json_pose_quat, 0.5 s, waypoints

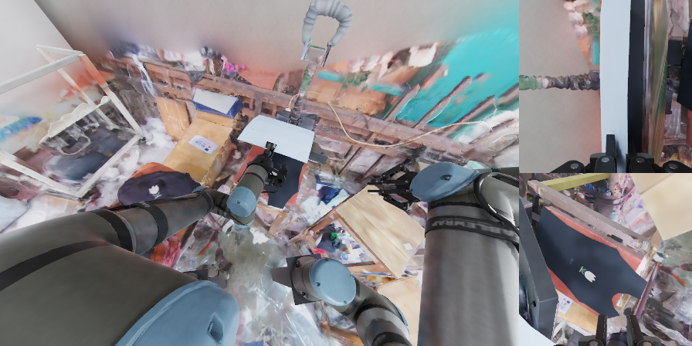R 231 -422 348, 45 34 -82, -89 14 -43, 20. L 466 -131 310, 85 -49 -21, -18 11 -98, 9. Camera 53 5 747, 55 -12 -83, -12 -99 7
{"right": {"position": [0.231, -0.422, 0.348], "rotation": [0.296, -0.654, 0.695, -0.031], "gripper": 0.020}, "left": {"position": [0.466, -0.131, 0.310], "rotation": [0.315, -0.389, 0.674, -0.543], "gripper": 0.009}}

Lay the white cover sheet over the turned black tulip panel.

{"right": {"rotation": [0.295, -0.655, 0.695, -0.031]}, "left": {"position": [0.308, -0.079, 0.427], "rotation": [0.246, -0.443, 0.754, -0.417], "gripper": 0.000}}
